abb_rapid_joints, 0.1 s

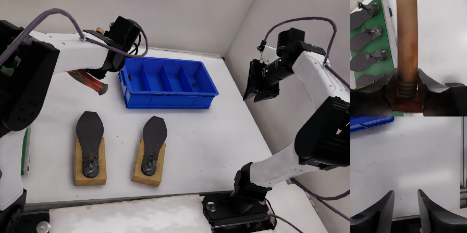R joints -18 72 70 -56 -4 -8, 270 -380 205, 48 -8 -88, -16 -99 0, 36. L joints -40 99 75 -22 -40 7, 397 118 177, 81 16 -56, -21 -82 -53, 27. Camera -267 192 715, 61 -39 -69, -25 -92 30
T_ROB_R: MoveAbsJ [-18.2,72.5,69.8,-56.5,-4.5,-7.9], vmax, fine, tool0;
T_ROB_R: g_MoveTo 35.7;
T_ROB_L: MoveAbsJ [-39.8,98.9,75.4,-21.6,-39.8,6.9], vmax, fine, tool0;
T_ROB_L: g_MoveTo 27.2;

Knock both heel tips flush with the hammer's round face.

T_ROB_R: g_MoveTo 36.3;
T_ROB_L: MoveAbsJ [-35.2,103.9,79.6,-22.5,-35.0,-2.8], vmax, fine, tool0;
T_ROB_L: g_MoveTo 0.0;
